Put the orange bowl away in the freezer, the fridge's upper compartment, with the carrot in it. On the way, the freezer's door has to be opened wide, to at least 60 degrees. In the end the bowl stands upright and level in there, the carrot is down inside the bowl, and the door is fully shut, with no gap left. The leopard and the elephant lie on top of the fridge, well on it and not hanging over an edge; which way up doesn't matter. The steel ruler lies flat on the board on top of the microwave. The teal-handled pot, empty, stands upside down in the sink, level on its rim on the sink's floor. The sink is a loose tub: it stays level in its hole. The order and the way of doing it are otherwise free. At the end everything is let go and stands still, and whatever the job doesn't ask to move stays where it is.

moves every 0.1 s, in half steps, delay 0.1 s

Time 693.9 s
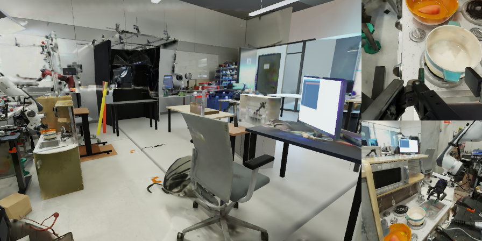C513 R118640738469563571589495544056e070500674

R537528485511528513500
R527516499507518508500
R525508510506510504500
R524506515505508502500
R524508515504506501500
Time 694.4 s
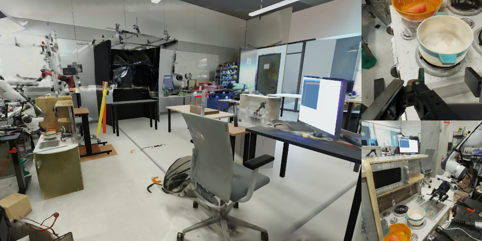C513 R120643733473557577595501532056e072507669

R524510515504506501500
R521510511504506501500
R513510508
R508508504
R503504501
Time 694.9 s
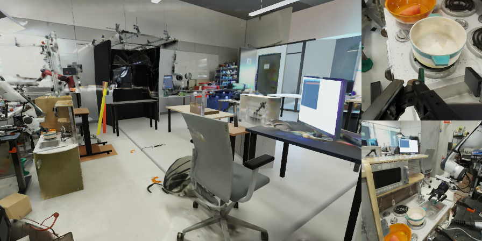C513 R123644735475556579595501530056e073509669

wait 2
R499496498
R497496499
R497496499
R497496499
R497496499
R497496499
R497496499
R497496499
R497496497
R497498497
R497498497
R497498499
